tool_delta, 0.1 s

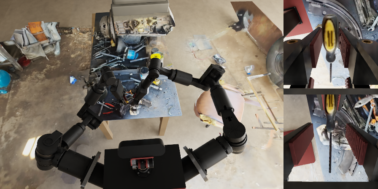R -85 1079 576, -37 93 6, 14 -1 99, 51. L -147 1117 587, 21 98 -4, 15 1 99, 24. Camera 1271, -2 87 50, 100 2 0

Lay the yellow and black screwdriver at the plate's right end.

R500500500500500500499 L500500500500500500476
